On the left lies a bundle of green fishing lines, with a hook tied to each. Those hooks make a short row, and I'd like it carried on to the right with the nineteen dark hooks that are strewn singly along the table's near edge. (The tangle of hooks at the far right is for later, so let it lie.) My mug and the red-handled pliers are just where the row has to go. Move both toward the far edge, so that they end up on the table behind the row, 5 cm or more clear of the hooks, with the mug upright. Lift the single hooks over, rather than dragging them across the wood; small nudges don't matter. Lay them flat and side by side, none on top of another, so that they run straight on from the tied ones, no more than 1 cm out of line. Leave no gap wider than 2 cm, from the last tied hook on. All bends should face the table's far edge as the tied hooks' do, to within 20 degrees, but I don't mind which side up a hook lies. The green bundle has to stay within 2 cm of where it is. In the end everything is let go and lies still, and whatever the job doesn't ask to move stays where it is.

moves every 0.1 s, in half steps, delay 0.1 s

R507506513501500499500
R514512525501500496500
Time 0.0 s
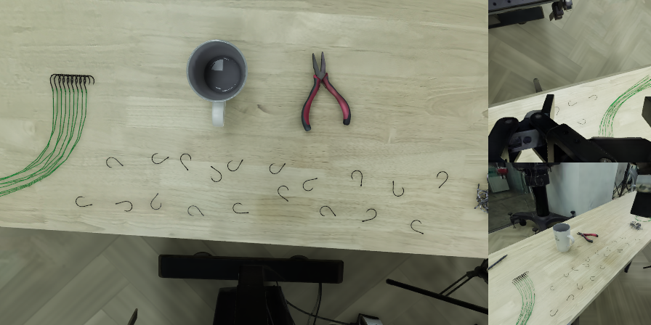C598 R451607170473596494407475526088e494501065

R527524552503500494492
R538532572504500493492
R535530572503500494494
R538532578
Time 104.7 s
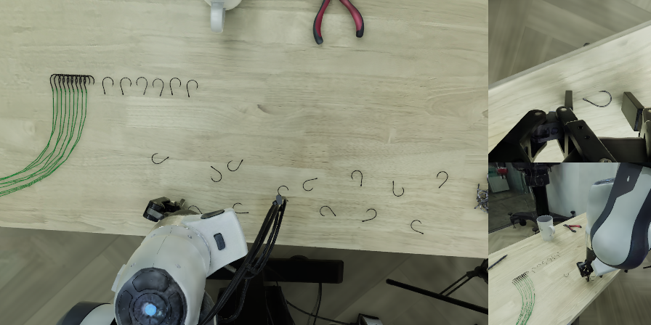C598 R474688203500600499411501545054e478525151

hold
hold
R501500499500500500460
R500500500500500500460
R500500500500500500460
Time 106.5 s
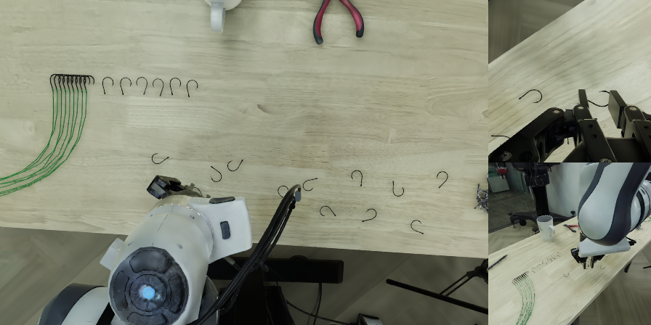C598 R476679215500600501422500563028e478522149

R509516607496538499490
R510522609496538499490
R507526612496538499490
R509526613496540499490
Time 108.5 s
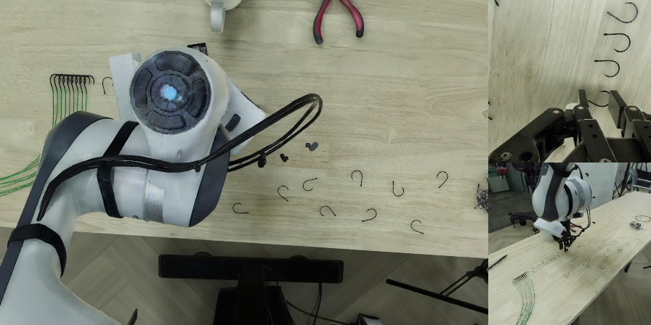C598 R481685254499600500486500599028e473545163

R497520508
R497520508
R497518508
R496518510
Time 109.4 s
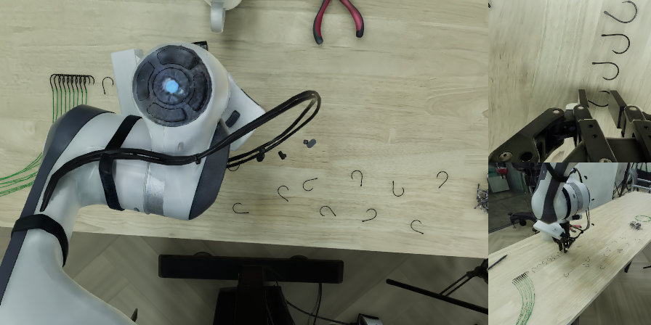C598 R481687255499600499488501599028e472547164

hold
hold
R500496497
R501496496
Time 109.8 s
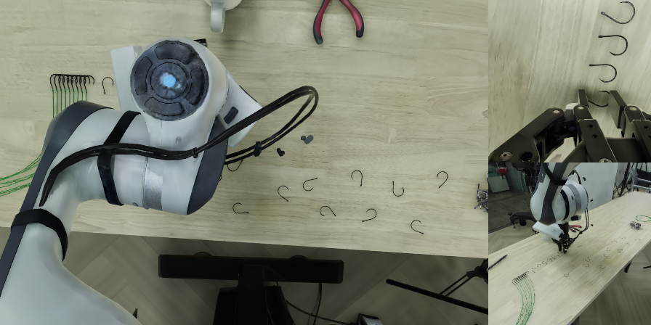C598 R480688256500600499488501599028e471549164

R501498496
R500498494
R500498494
R500498494
R500498494
R500498494
R500498494500500500526
R500496494500500500526
R499490496500500500526
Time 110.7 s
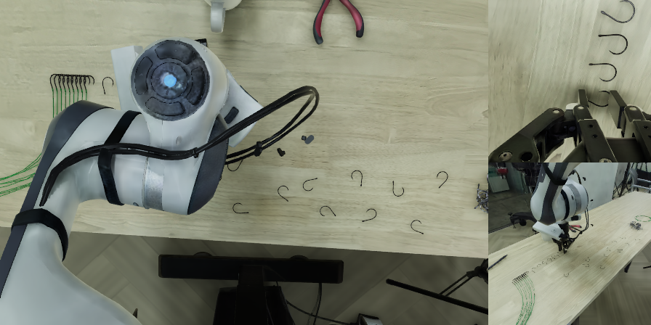C598 R481688255500600499488501599035e472549164

R500482497500500500519
R494472492500484500510
R491464486500466500500
R482464470500452500500
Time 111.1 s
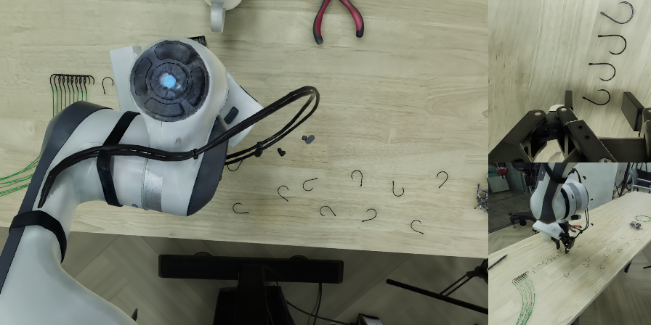C598 R480686255499600499483501599054e471547163

R474466458499446499500
R463474443500442500500
R457480435501440499500
R455484432504440499500
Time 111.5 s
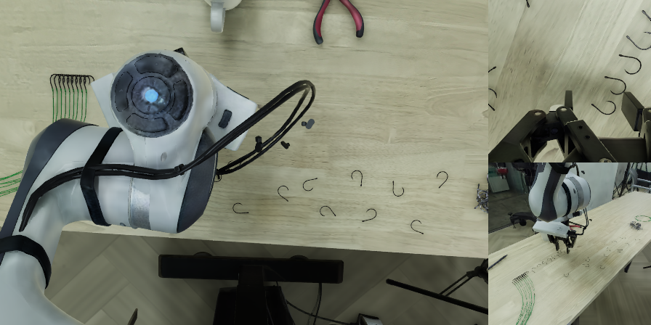C598 R475683249499600497458503591054e471541160

R453486431504440499500
R455488432506440500500
R457490435506438500500
R462492442506438500500
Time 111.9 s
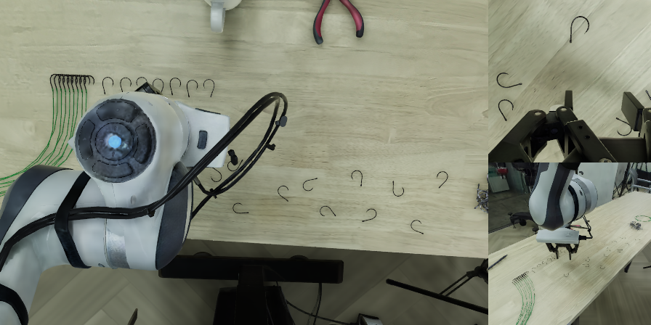C598 R467683238500600496435503576054e470535157

R466492446506440500500
R470494456506440500500
R473496462507440501500
R482496479507456501500
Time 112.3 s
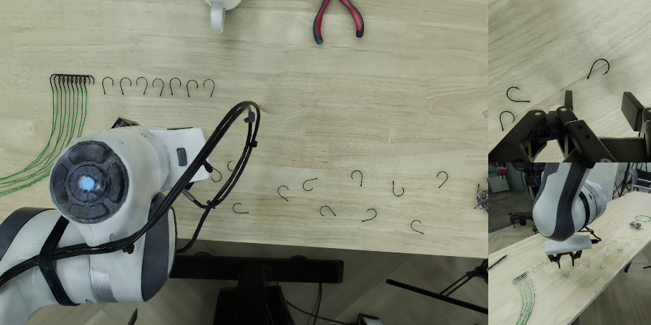C598 R462683229501600496416503554054e470532154

R484500484507456501500
R487502490507454501500
R492502497507460501500
R496506501507458501500
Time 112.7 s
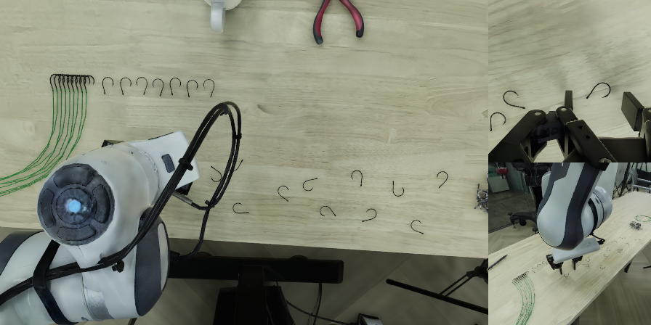C598 R459685225501600496407503537054e470531154

R497508506507456501500
R499508510507462501500
R499510513508458503500
R499512516507450504500
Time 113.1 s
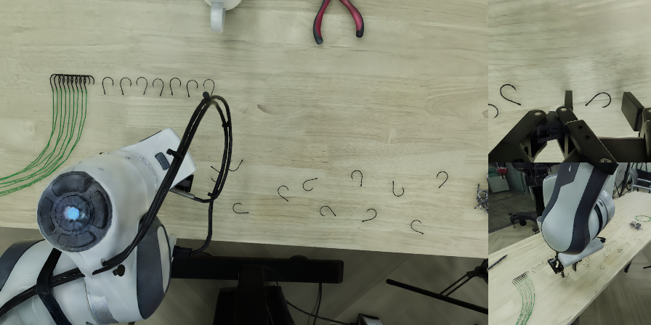C598 R459686224502600496402503519054e472531154

R497514517507444504500
R499514518506440503500
R499514518507456501500
R497514520507472501500
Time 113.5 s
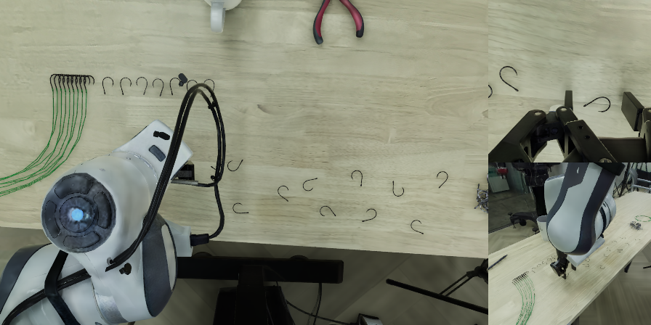C598 R460686223502600496400502494054e474531155

R494512520508484503500
R493512521508490503500
R493512521508492503500
R494510520506494503500
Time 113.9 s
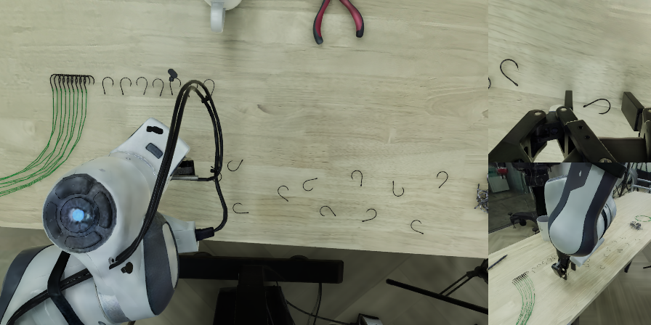C598 R460687223502600497400502490054e475532156

R496510521506494503500
R496508521506494503500
R496508521507494501500
R497508520507494501500
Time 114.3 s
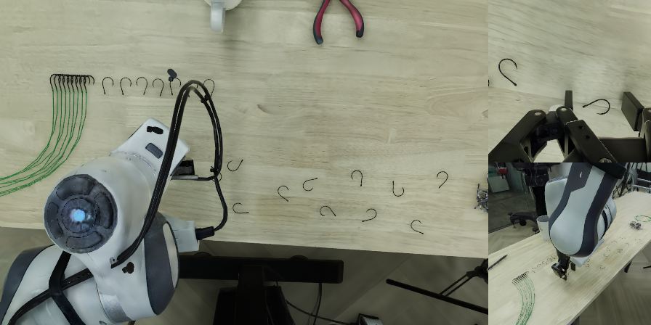C598 R459688224502600498401501489054e475532156

R496506516
R497506511
R497502508
R499500504
